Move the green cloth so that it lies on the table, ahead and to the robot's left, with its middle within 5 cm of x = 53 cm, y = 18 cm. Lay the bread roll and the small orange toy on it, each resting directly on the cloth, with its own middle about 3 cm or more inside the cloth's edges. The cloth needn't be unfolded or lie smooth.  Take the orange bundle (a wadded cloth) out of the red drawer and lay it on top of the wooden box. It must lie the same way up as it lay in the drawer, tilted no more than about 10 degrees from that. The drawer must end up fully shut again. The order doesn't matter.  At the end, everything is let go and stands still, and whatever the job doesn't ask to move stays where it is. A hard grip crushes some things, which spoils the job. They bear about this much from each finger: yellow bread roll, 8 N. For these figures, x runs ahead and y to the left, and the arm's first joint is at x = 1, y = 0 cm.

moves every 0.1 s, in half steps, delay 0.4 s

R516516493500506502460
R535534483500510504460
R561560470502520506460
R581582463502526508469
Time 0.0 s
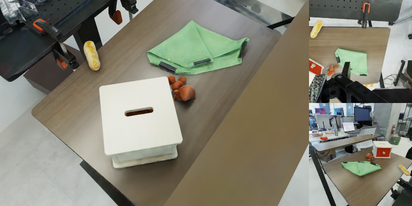C563 R465531399525597505553482583089e349459463

R604606454504532510479
R616620448506536512490
R624628443507540514500
R632630439507542514500
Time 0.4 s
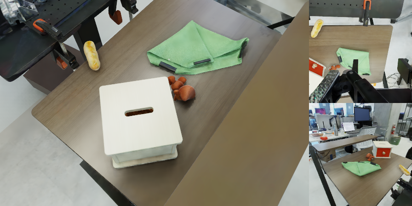C563 R470537396524597503558483580055e356454459

R634632437509542514500
R636636437508542512500
R632640437505540514500
R630644437506540512500
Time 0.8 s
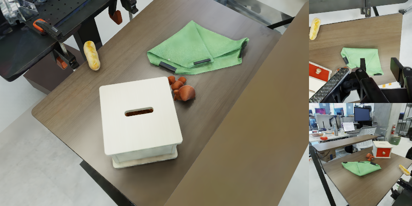C563 R484554390519598500572486568045e378445448

R626648439506540512500
R622650441506542512500
R616654442504542510500
R612656444504540510500
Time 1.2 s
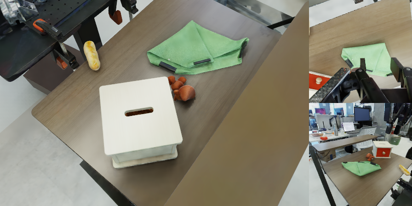C563 R500574383513599499585490552045e405445430

R598650450502538510500
R590644455500534510500
R574624461500530508500
R563608466498526506500
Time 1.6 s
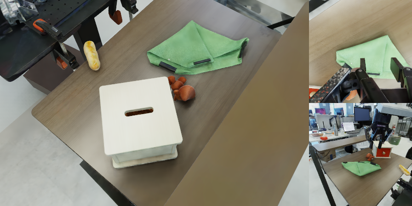C563 R514595376506600500594494534045e427455414

R549584472498520506500
R539566475496518504500
R529540481496512502500
R521520485496508502500
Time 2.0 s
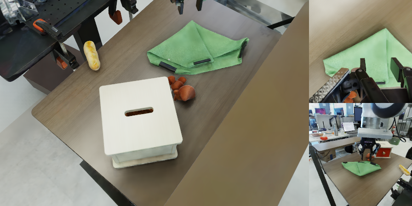C563 R523615373501600502598498519045e443468406

R516506489
R512498488
R508496490
R506498492
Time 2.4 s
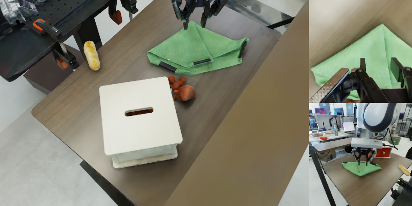C563 R526623371500600502599500513045e449476404

R504500494
hold
hold
hold
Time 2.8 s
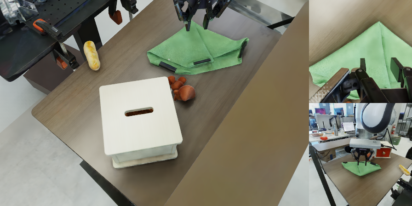C563 R527623370500600501599500512045e450477404

hold
hold
hold
hold
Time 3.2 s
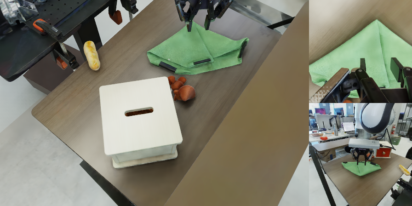C563 R528623370500600500599500512045e451477404

hold
hold
R498516500
R498534500
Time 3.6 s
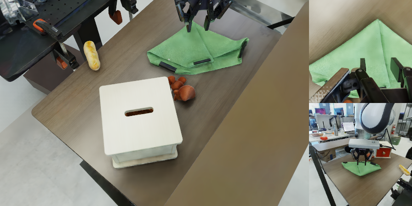C563 R528623369499600500599501512045e451478404

R500546500
R502552498
R508550494
R512544492
R505530516498500494500
R496518540498500494500
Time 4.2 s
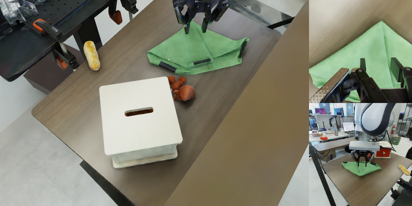C563 R526627370497600501599503512045e452480403

R485508565498500494500
R473504585498500494500
R458504598
R446502604
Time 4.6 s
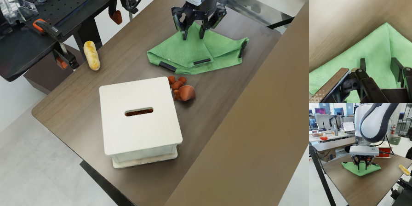C563 R526632371497600501599503512045e454483403

R440502604
R438502602
R441500588
R445500576
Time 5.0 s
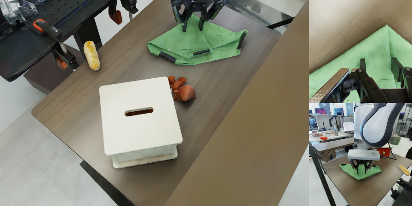C563 R525633382499600500599501512045e455481408

R456500550
R465500531
R473500515
R478500507
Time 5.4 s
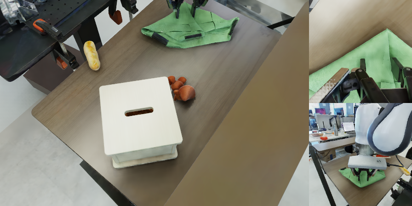C563 R520633395498600500599501512045e454477413

R480498507
R480498507
R482498507
R484498505
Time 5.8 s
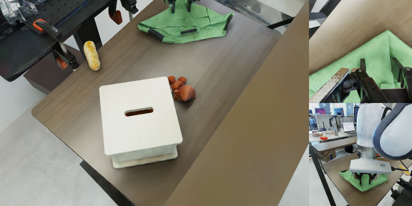C563 R518633397498600500599502512045e454476415

R492500504
hold
hold
R506500500
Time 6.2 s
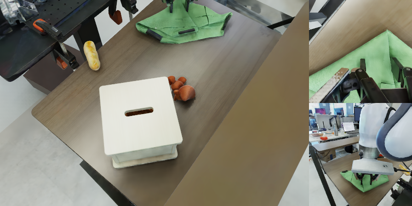C563 R516633398500600500599500512045e454475415

R506500500
R506500500
R506500500
R506500500
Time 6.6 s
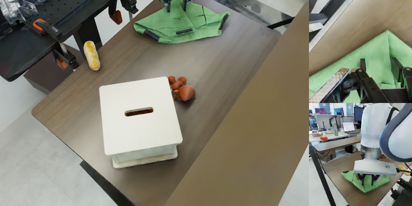C563 R515633398500600500599500511045e453474415

R506500498
R506500498
R506500498
R504476496500498500507
R500454494500498500507
R481424481502496500505
R459398468504494502500
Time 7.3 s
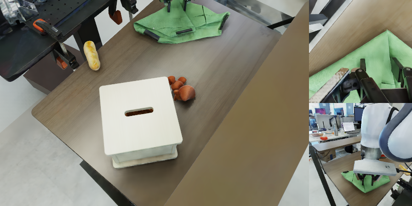C563 R515633398500600500599500511045e453474415

R414396441508490504500
R381400419514486507500
R353424406516484507500
R342444400518482507500
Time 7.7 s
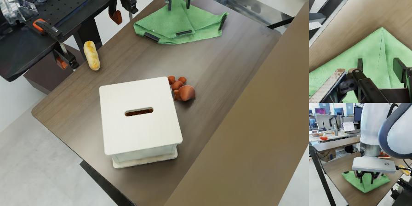C563 R516628397501600500599499512052e449471415

R342466404518480507500
R347478410518480507500
R355494414518480505500
R363504415520480505500
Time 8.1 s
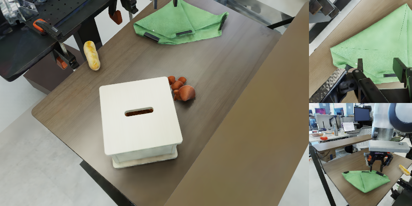C563 R500617382499600506599500517052e438462409

R377512423518480503500
R391518428518482503500
R410524439516484503500
R426528445514486503500
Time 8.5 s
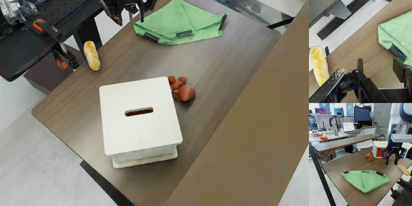C563 R478617366495599513597502525052e428460401

R446528454512488502500
R459524460510490502500
R477516473508492502500
R489510482506494502500
